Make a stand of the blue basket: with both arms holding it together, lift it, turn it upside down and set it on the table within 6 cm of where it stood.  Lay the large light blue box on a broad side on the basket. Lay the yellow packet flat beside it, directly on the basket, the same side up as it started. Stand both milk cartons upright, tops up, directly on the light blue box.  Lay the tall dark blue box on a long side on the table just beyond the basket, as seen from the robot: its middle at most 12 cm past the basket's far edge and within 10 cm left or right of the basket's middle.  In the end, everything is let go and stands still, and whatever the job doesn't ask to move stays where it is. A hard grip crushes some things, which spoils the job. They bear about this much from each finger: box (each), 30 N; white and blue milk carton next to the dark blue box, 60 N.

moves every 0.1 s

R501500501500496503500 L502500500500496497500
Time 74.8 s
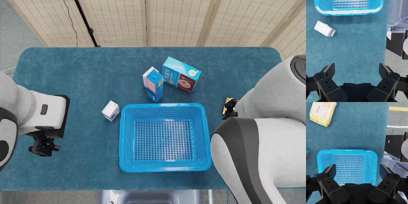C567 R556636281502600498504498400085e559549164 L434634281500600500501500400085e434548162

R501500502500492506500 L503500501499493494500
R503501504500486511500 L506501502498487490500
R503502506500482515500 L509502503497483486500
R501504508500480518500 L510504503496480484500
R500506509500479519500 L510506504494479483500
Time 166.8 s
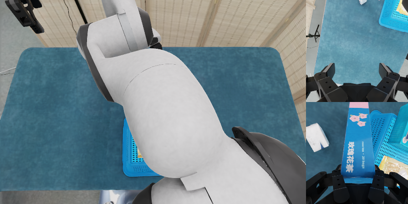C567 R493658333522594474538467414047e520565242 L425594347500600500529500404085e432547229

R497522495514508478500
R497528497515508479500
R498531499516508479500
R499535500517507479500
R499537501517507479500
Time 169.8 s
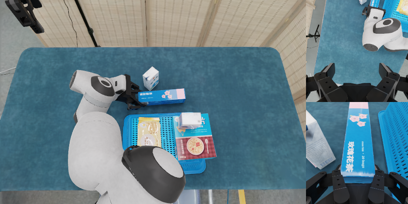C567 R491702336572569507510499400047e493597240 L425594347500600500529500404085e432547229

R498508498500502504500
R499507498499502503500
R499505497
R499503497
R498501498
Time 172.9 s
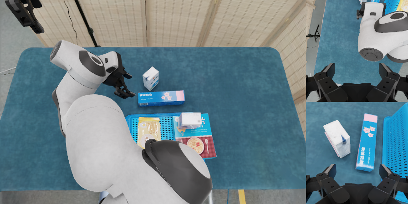C567 R480678343557582506523491403085e501583242 L425594347500600500529500404085e432547229

R528479520490482517500
R527484517490481517500
R525489516491481517500
R525493515492481516500
R518497510495486511500
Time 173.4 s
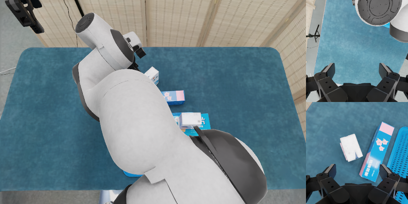C567 R488671351539592507544488411085e512572244 L425594347500600500529500404085e432547229

R517500509496486511500
R513502507496486510500
R512503507496486510500
R513502507497487510500
R513502506498487509500
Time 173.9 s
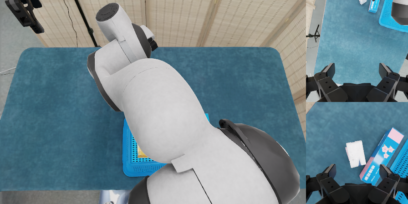C567 R493670356524597507559491420085e520568246 L425594347500600500529500404085e432547229

R512502505498488509500
R510502504498489508500
R509502504498487509500
R509502504499485511500
R508503503499487509500
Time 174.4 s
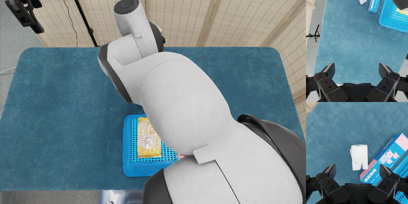C567 R494669359512599507571497429085e525566248 L425594347500600500529500404085e432547229

R509503500500491506500
R507503498500495503500
R504503497500496501500
R502504497500497500500
R503504497
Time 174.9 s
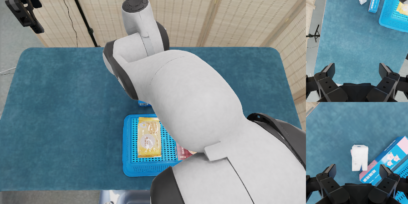C567 R495669359508599507574499433085e527565248 L425594347500600500529500404085e432547229

R504504498
R504502499
R503500500
R502499501
R502498501
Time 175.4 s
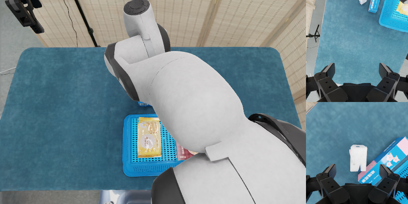C567 R496670358507599507575499434085e527565248 L425594347500600500529500404085e432547229

hold
hold
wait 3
R499507499
R498512498500501500500
R499523500
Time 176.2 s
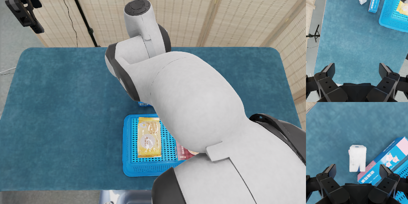C567 R497671358508599507575499434085e527565248 L425594347500600500529500404085e432547229

R499533502
R499543504
R498550506
R498546507
R497539508
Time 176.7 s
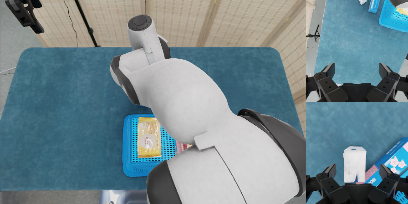C567 R498684358508599508575499433085e526568251 L425594347500600500529500404085e432547229

R496525507
R495514507
R493506507
R493503507
R493503507
R493503506
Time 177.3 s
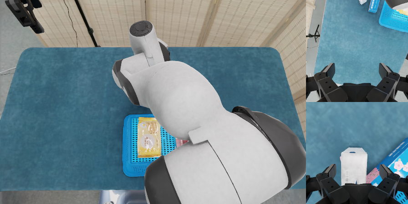C567 R498688358508599508574499433085e525571252 L425594347500600500529500404085e432547229

R494503506500500501460
R496503506500500500460
R498504505500500500460
R499504503500500500460
R500503501500500500460
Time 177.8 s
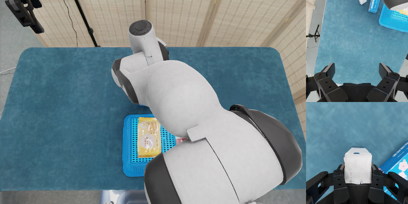C567 R497689359507599508574500433041e525572254 L425594347500600500529500404085e432547229

R500500500500500500460
R500500499500500500461
R500500499500500500461
R500500499500500500461
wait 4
R500491499
R500481499
R494461490
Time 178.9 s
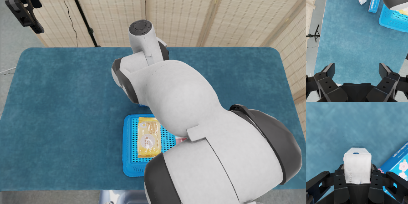C567 R497689360507599508574500433038e525572254 L425594347500600500529500404085e432547229

R489441481
R484425467499503500490
R488435468500503499490
R489435459500506498490
R495440450501510497490
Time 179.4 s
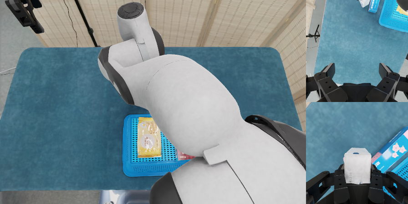C567 R488669354504600507573502432038e527563245 L425594347500600500529500404085e432547229

R498440441500513496490
R500439432500515496490
R506452445501511496490
R509453442501512497490
R514456438501514497490
